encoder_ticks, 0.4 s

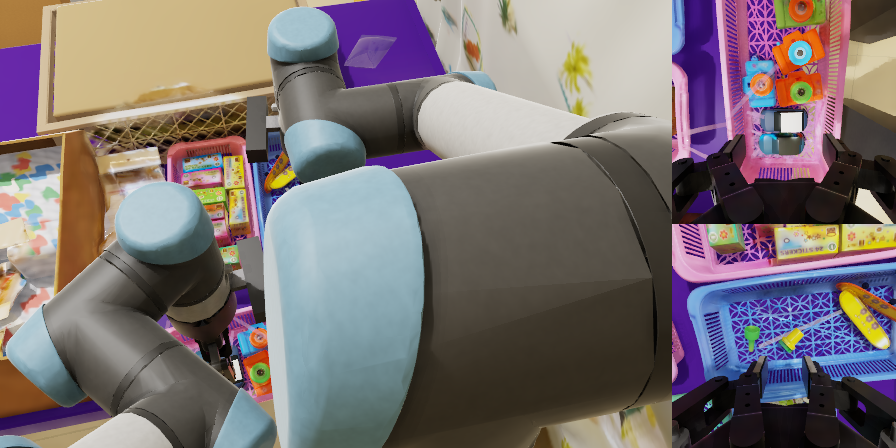R joints -175 -74 112 -128 -90 -82, 512 -18 93, 0 0 -100, 100 -4 0, 32. L joints -223 -112 146 -124 -90 36, 286 117 97, 0 0 -100, -98 -18 0, 69. Camera -2 -3 806, 54 -5 -84, -10 -99 0
58,1202,3321,597,1022,1112,32,-488,773,3711,637,1023,2463,69

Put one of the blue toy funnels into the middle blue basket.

57,1202,3317,600,1023,1098,32,-488,773,3711,637,1023,2463,69
